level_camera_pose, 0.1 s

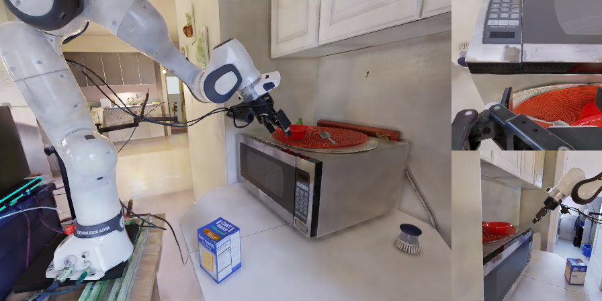R 184 159 743, 54 81 23, -40 1 92, 88. Camera 537, -1 27 96, 100 4 0
R546540436554581523460501592088

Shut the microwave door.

R539538434552582523461500592088
